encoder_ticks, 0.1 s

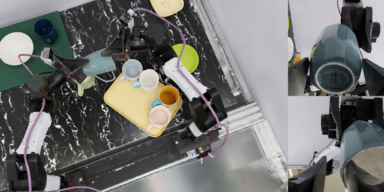R joints 12 93 67 24 -60 88, 368 -59 327, 32 95 -1, 1 -2 -100, 28. L joints -19 97 59 35 46 -91, 372 17 278, 41 -91 -2, 4 -1 100, 76. Camera -20 -58 1306, 20 -7 -98, -35 -94 0
2182,3109,2816,2320,1367,3051,28,1826,3148,2723,2449,2572,1011,76

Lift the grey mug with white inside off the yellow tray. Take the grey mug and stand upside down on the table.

2165,3103,2813,2243,1336,3002,28,1828,3147,2727,2453,2578,1017,35
